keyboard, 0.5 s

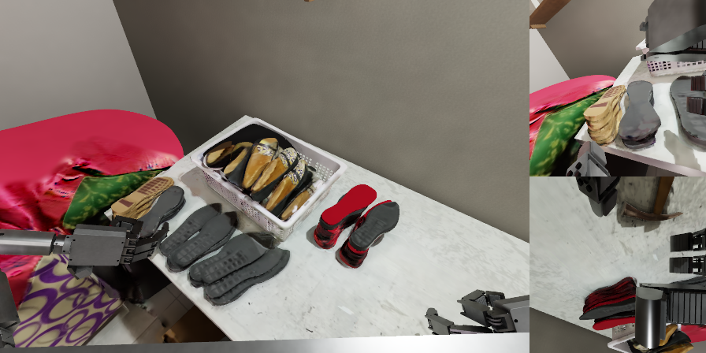R 403 560 126, -3 93 38, 95 15 -28, 87, tips -59 -44 148, -85 -144 146, -61 -163 144, -6 -90 63. L -399 615 382, -35 48 81, 93 9 35, 129, tips -61 47 147, -95 192 126, -73 218 120, -11 105 32. Base. Camera 733, -1 72 69, 100 1 0

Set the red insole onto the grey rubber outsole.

R> d34 f28 s132 i2 q13 j1 z5
